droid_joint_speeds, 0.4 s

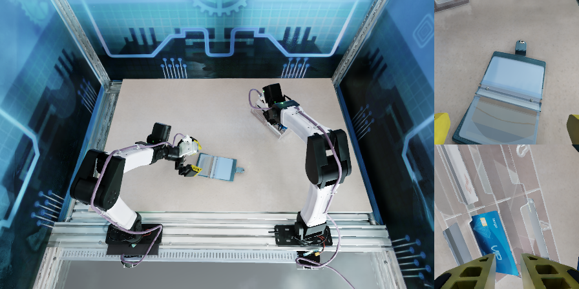R joints 15 109 81 -30 27 -19, 468 -256 118, 56 -31 -77, 28 -80 53, 20. L joints -18 93 42 -5 54 50, 273 78 87, 6 -86 -51, -100 -8 1, 93. Camera -159 -6 953, 50 1 -87, 1 -100 -1

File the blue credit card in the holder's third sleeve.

[-0.09, 0.05, 0.11, -0.17, -0.15, -0.30, 0.80, 0.00, 0.00, 0.00, 0.00, 0.00, 0.00, 0.00]
